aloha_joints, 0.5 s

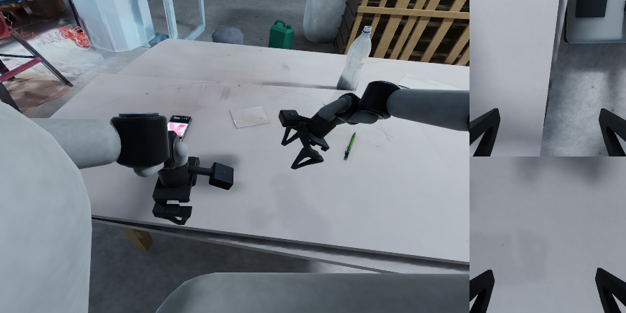R joints -61 43 -69 -83 22 6 -59, 517 -92 86, -7 54 -84, 99 14 0, 89. L joints -58 74 -76 -143 -3 57 -57, 343 171 109, -1 -2 -100, -100 2 0, 89. Torso joints 559. Base. Camera 66 61 542, 69 0 -72, 0 -100 0
[-1.013, 1.288, -1.321, -2.487, -0.051, 0.988, -1.001, 0.99, -1.058, 0.751, -1.207, -1.443, 0.381, 0.100, -1.030, 0.99, 0.559, 0.000, 0.000, 0.000]

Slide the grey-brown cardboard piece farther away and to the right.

[-1.013, 1.288, -1.321, -2.487, -0.051, 0.988, -1.001, 0.99, -1.058, 0.751, -1.207, -1.443, 0.380, 0.100, -1.031, 1.00, 0.559, 0.024, -0.001, 0.008]
